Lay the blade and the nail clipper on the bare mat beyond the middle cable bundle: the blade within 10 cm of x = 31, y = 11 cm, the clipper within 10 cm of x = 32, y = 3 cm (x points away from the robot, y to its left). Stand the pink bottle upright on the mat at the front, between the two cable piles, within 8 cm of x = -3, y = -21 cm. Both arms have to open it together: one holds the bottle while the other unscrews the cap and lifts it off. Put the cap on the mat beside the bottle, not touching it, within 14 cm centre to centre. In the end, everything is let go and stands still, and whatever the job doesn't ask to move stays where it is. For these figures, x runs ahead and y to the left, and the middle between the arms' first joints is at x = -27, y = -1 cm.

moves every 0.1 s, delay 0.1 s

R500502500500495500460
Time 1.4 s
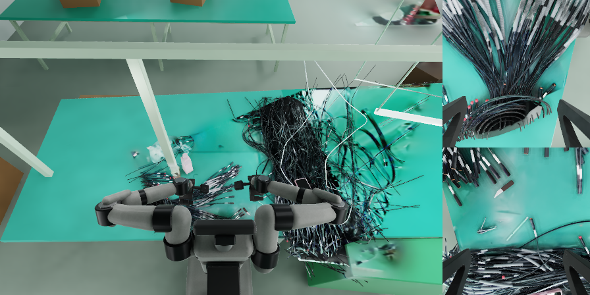C556 R551792373499600502497498600089e607705320 L465794367503600495499495400089e407705318

R499505499500491500460
R501510498499484499460
R504513499499478498471
R507516500500473498487e496489499
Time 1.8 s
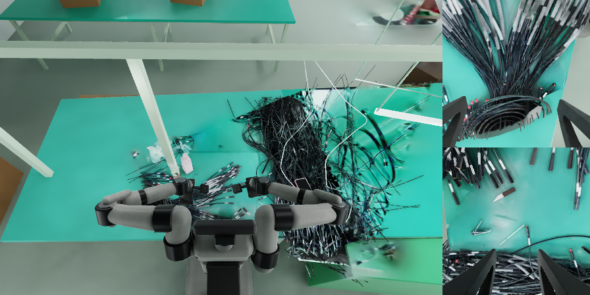C556 R547794373497600502473497596031e607704320 L465794367503600495499495400089e407705318

R507518500500470498500e496490501
R506516504501469497500
R503515506502468498500
R504519500500468498500
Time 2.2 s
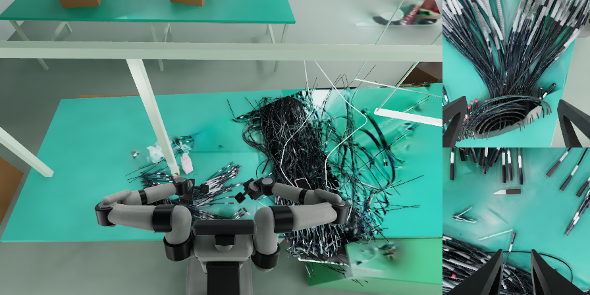C556 R547799372497600501437497578027e606702320 L465794367503600495499495400089e407705318

R505521499500469498500
R503520501500468498500
R501520500500468499500
R502520501500468499500
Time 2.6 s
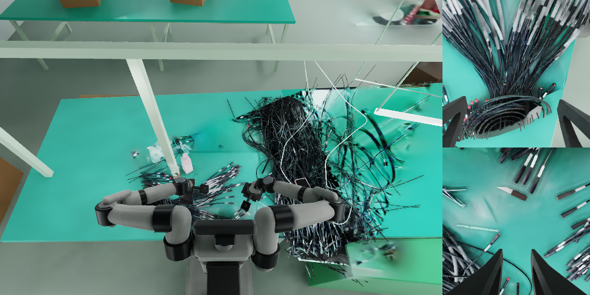C556 R547806370499600500406499534027e604705324 L465794367503600495499495400089e407705318

R501519502500468499500
R501519503500468499500
R499519502500468499500
R500519502501469499500
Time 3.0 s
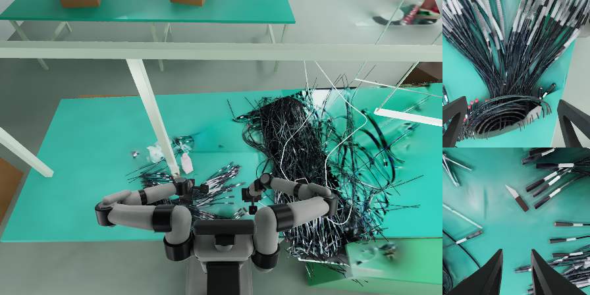C556 R547813370500600499401500487027e602709330 L465794367503600495499495400089e407705318

R499518502501470500500
R500516501500474500500
R500515502500477499500
R500515502500484499500
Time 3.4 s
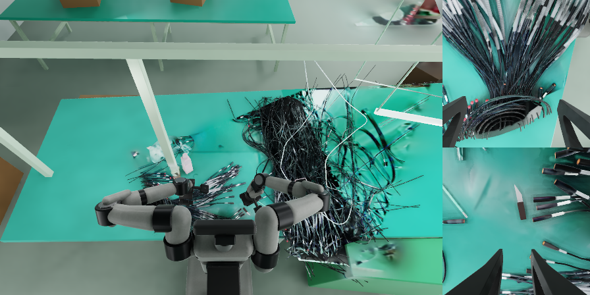C556 R546818370500600500414500449027e598714335 L465794367503600495499495400089e407705318

R499517501500490500500
R499527499499496500500
R499536497
R498533496
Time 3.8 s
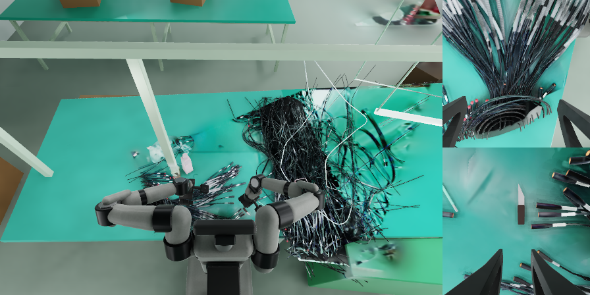C556 R545825370500600500419500441027e596718337 L465794367503600495499495400089e407705318

R498524497
R500513499
R503507501
R503504502
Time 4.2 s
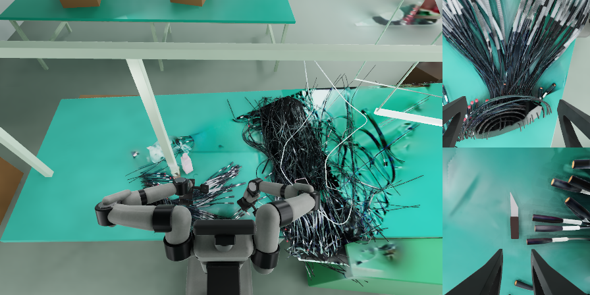C556 R543832368500600499419499441027e595724338 L465794367503600495499495400089e407705318

R503504502
R503504502
R504504502
R503503500
R501502499
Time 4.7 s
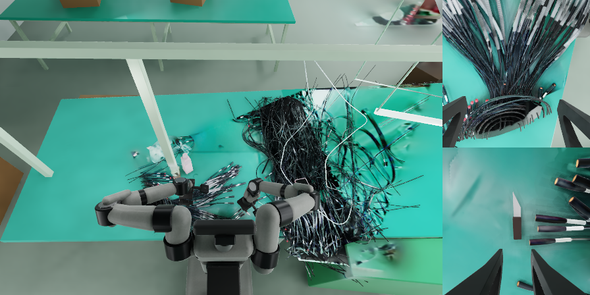C556 R544832369500600500419500441027e595724338 L465794367503600495499495400089e407705318

hold
hold
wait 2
R501510498500498499500
R502519496500496499500
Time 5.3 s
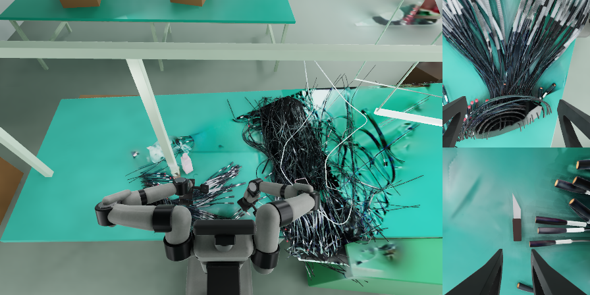C556 R544833369500600500419500441027e594725338 L465794367503600495499495400089e407705318

R501523494
R499521496
R498514499
R498509500
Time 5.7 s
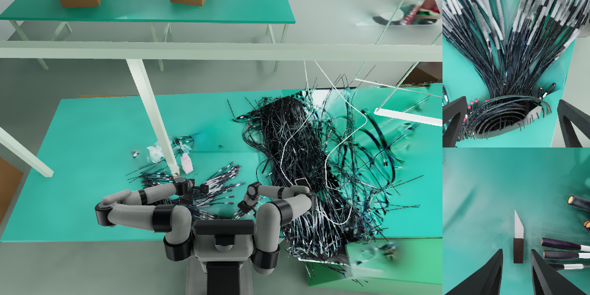C556 R545841367501600499421501439027e592729339 L465794367503600495499495400089e407705318

R498506501
R500506501
R499503501
R499502501
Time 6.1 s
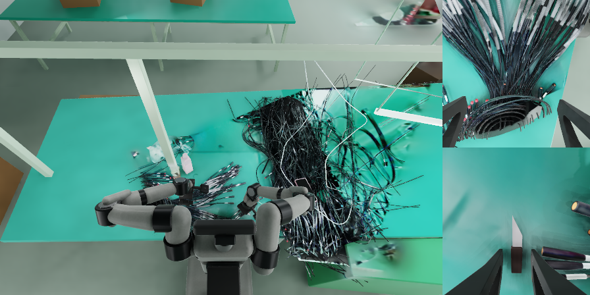C556 R545844367501600499421500439027e592731339 L465794367503600495499495400089e407705318

R499502501
R499501501
R499502501
R499501501
R499501502
R499502501
R499502501
R499501502
R499501502
R499501501
R499502501
R499501502
R499500502
R499500501501500500495
R499500501501500500495
R499500501501500501495
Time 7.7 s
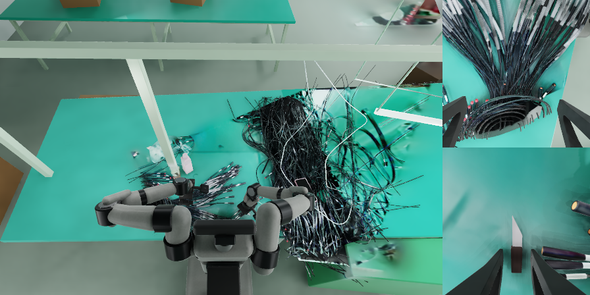C556 R545844367501600499421500439025e592731339 L465794367503600495499495400089e407705318

R498500500500500501490
R499500500500500500495
R499500500500500500491
R498500499500500500492
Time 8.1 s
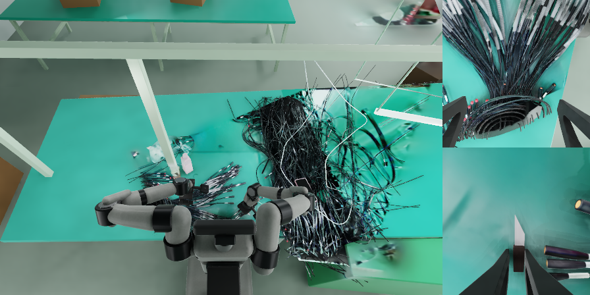C556 R545844368501600500421501439014e592731339 L465794367503600495499495400089e407705318

R498500499500500500495
R498500499500500501495
R498500499500500501495
R498500499500500500495
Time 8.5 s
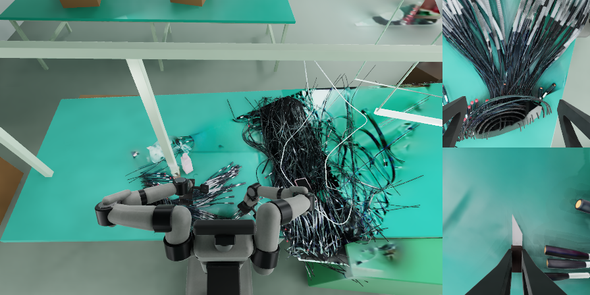C556 R545844368501600500421501439009e592731339 L465794367503600495499495400089e407705318

R498500499500500500495
R498500499500500500505
R498500499
R498500499
R498500499
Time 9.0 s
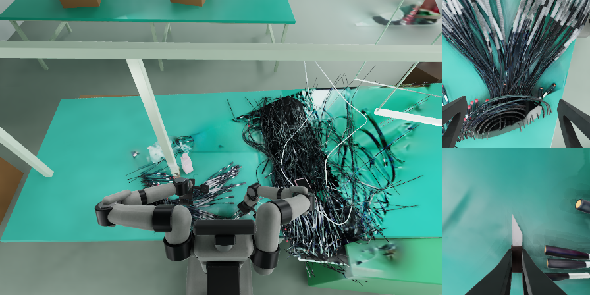C556 R545844368501600500421501439009e592731339 L465794367503600495499495400089e407705318

R498500499
R498500499
R498500499
R498500499
R498500499
R498500499
R498500499
hold
R498500499
R497493500500504502500
R496486501500508503500
R494472506502515505500
R488459511504519508500
R478455524505524510500
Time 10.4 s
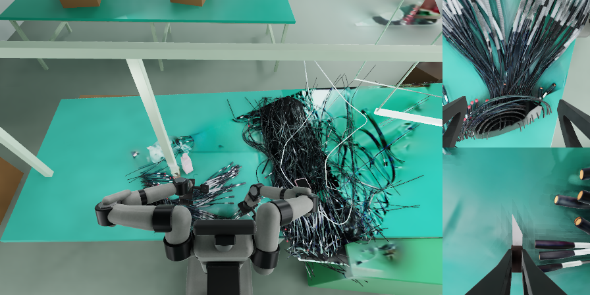C556 R544839367496600499412496453009e595729337 L465794367503600495499495400089e407705318

R473458532505528510500
R464472537505529510500
R457483538504528511500
R455491538504528511500
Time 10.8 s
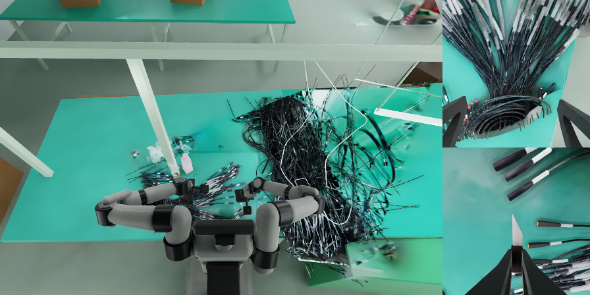C556 R534827380485598509401486492009e597725335 L465794367503600495499495400089e407705318

R456496535503528511500
R459497536503529511500
R459497539503529510500
R462499539502530510500
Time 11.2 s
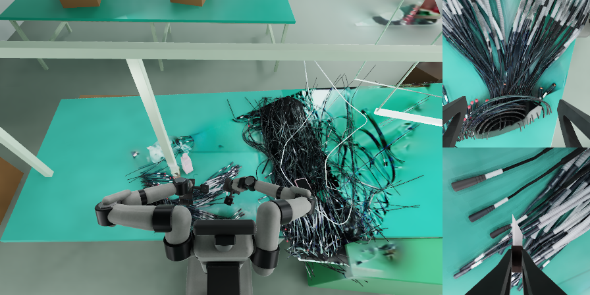C556 R514825397475594524412468535009e591737338 L465794367503600495499495400089e407705318

R463500539502530510500
R464500539502530510500
R463500538502530509500
R466501535502527509500
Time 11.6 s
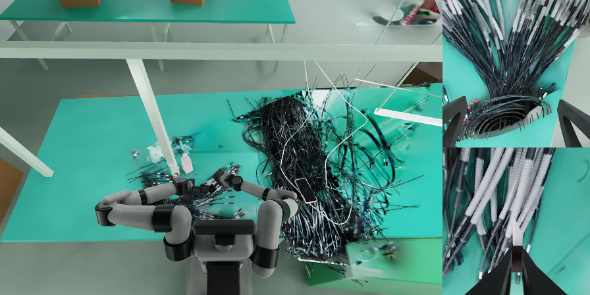C556 R502825411476590536436457564009e580749341 L465794367503600495499495400089e407705318

R468502531502523508500
R475506529502517505500
R478508527502512504500
R481518523502506502500
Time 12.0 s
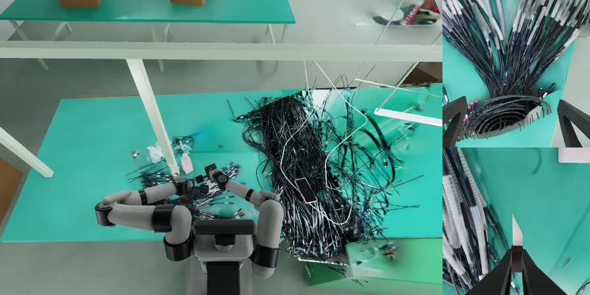C556 R489827422479588543462452579009e563759344 L465794367503600495499495400089e407705318

R484528521
R489528513
R493521509
R496513507
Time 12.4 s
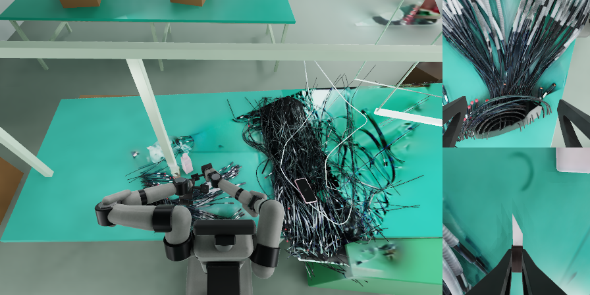C556 R484838428480587545465451580009e550761345 L465794367503600495499495400089e407705318

R500511505
R502506503
R504501504
R504499505
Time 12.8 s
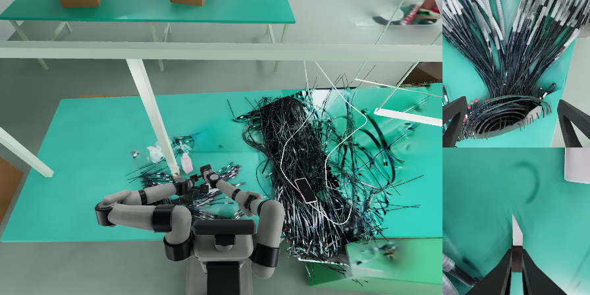C556 R482842428479587545465451580009e545761346 L465794367503600495499495400089e407705318

R505499505
R505499505
R505499504
R504500503
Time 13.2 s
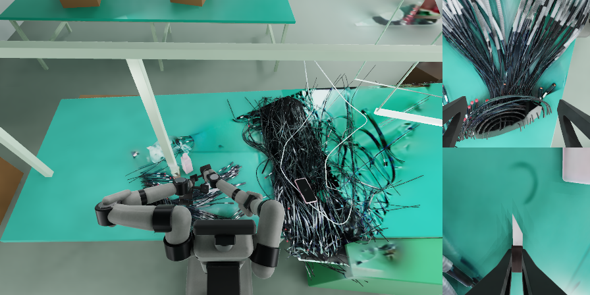C556 R482841428479587545465450580009e545761346 L465794367503600495499495400089e407705318

R503500502
R502500501
hold
hold
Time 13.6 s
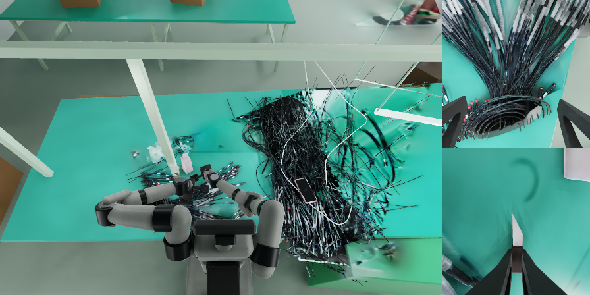C556 R483842429479587545465450580009e545761346 L465794367503600495499495400089e407705318

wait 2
R500499501500500500514
R500499501500499500511
R500499500500500500508
hold
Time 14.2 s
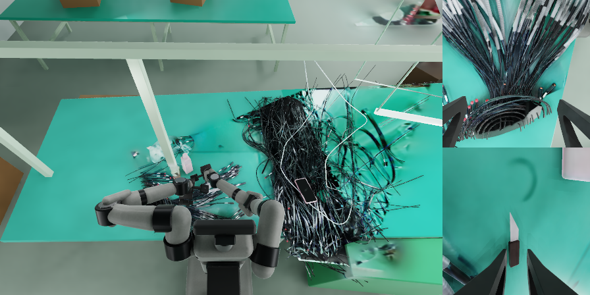C556 R482841429479587545465450579019e545761346 L465794367503600495499495400089e407705318

hold
R498500499
R499491497
R500483495
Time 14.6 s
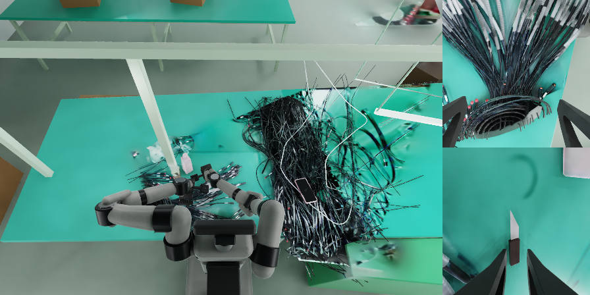C556 R484842429481587546465451580019e548761346 L465794367503600495499495400089e407705318

R503471491500497501500
R505462490501495501500
R518464483501487497500
R530471476500480494500
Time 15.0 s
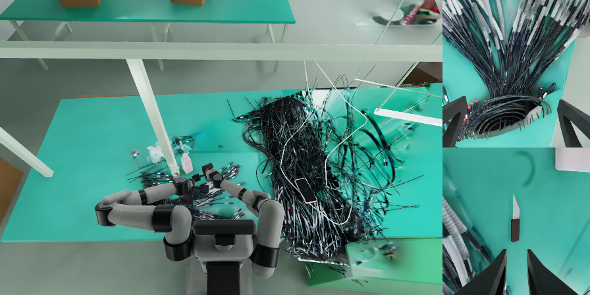C556 R487832425479587544460451578019e558759345 L465794367503600495499495400089e407705318

R542477469499473492516
R547478465498470491516
R549483461498469490511
R548488459499470490500
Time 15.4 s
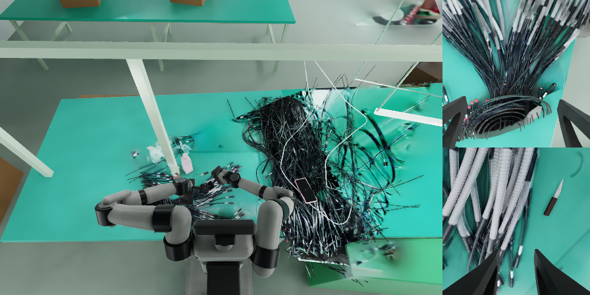C556 R504825412475591533429459558034e580746343 L465794367503600495499495400089e407705318

R546492457499469491500
R543493456499468491500
R543493458499469491500
R541493458499469492500
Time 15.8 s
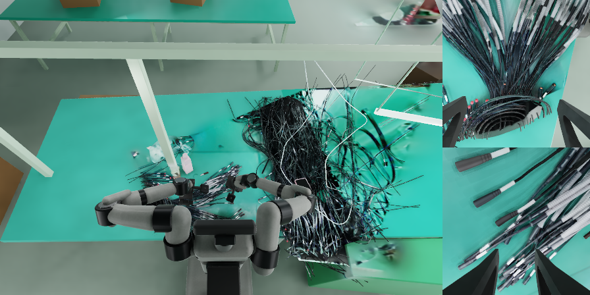C556 R525825395478596520406474523034e594730338 L465794367503600495499495400089e407705318

R540494457498469492500
R540494456498469492500
R539494456498468492500
R539495456498468492500
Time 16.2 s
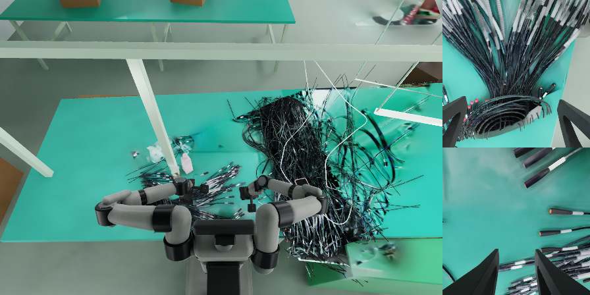C556 R545825379485599509402487482034e600719332 L465794367503600495499495400089e407705318

R539495456498469492500
R538495456498469493500
R534502459497472493500
R530507464497475494500
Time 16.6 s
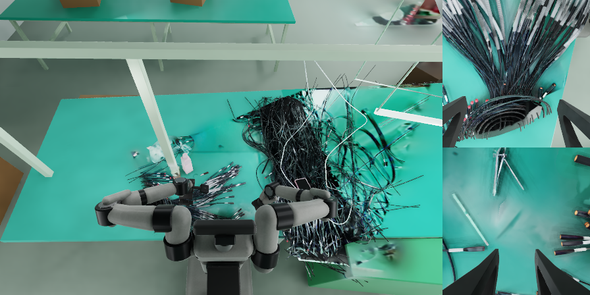C556 R564825362497600502418499443034e604711326 L465794367503600495499495400089e407705318

R518515473499485498500
R509521480500495501500
R504521488
R506519489
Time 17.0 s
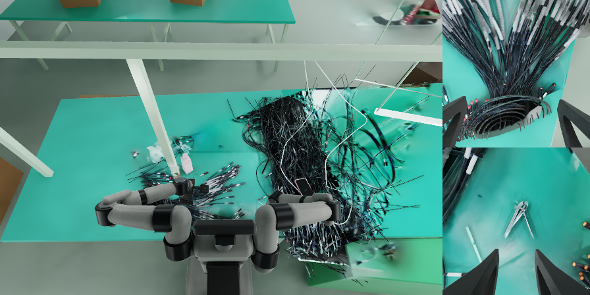C556 R572831354501600501429501430034e605711323 L465794367503600495499495400089e407705318

R505511496e496502507
R501505498e496499506
hold
R502499506
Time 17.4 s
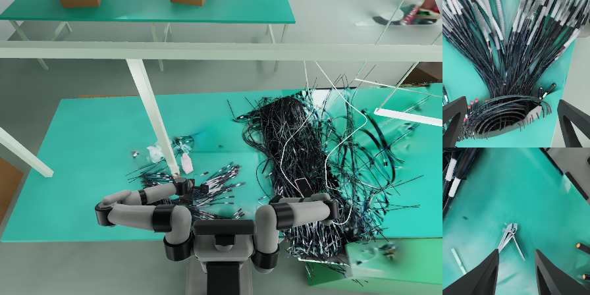C556 R573835350501600499429500429034e604712324 L465794367503600495499495400089e407705318

R502500504
R502500503
R502500502
R501500502
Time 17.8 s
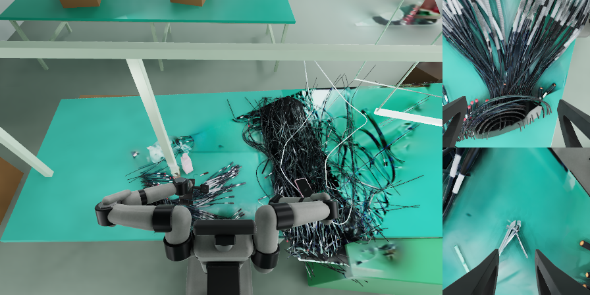C556 R573835351501600500429500429034e604712324 L465794367503600495499495400089e407705318

hold
hold
hold
hold
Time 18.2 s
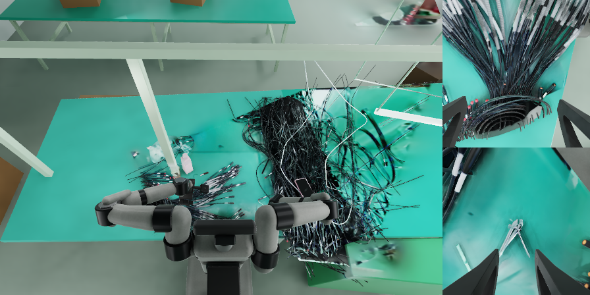C556 R573835351501600500429501430034e604713325 L465794367503600495499495400089e407705318

R503507498
R506514496
R505517495
R501517494
R498514498e493506510
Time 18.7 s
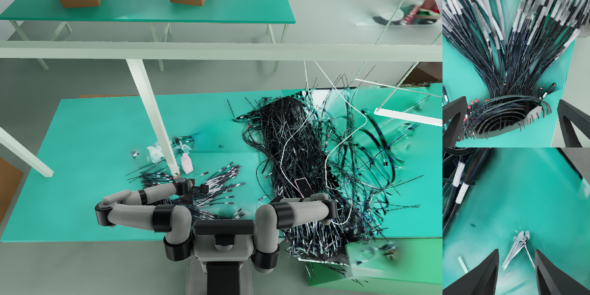C556 R576839351501600500428501430034e603715325 L465794367503600495499495400089e407705318

R498511499e492503511
R498505498499499500495
R499501503500499500495
R500500501500500500490
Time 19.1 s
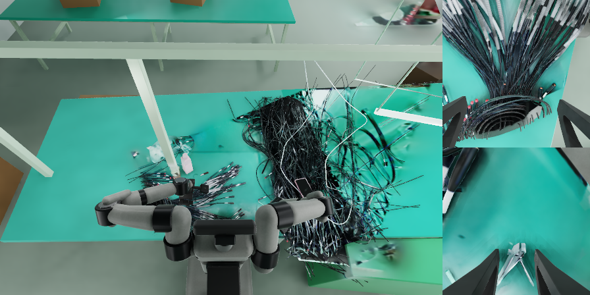C556 R575843351501600499429500430030e601717328 L465794367503600495499495400089e407705318

R501500499500500500490
R500500499500500500490
R500500499500500500490
R500500499500500500490
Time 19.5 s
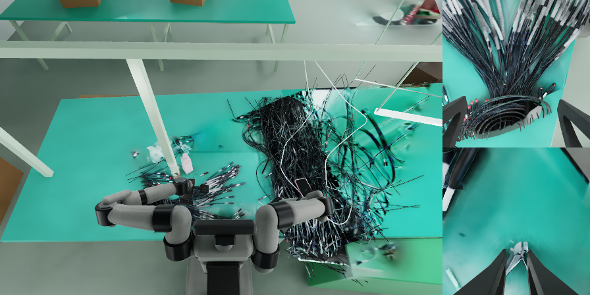C556 R575843351501600499429500430019e601717328 L465794367503600495499495400089e407705318

R500500499500500500491
R499500499500500500495
R499500499500500500495
R499500499500500501495
